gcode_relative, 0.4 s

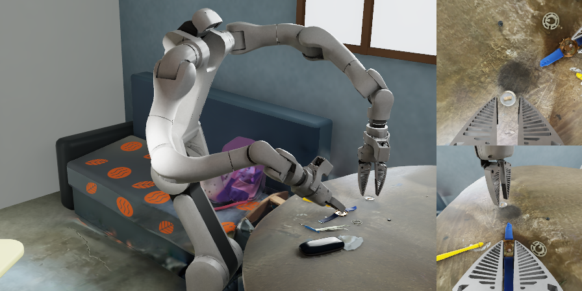R 504 -58 28, 42 66 -62, 84 -54 -1, 19. L 578 109 30, -2 1 -100, -90 -43 1, 43. Camera 785 -1754 819, -36 87 -33, 92 39 0

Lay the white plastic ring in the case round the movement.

T1 G91 G1 X1.3 Y0.3 Z2.8 A-0.1 B-0.1 C-0.1 S22.4
T2 G91 G1 X0.0 Y0.0 Z0.0 A0.0 B0.0 C0.0 S44.6
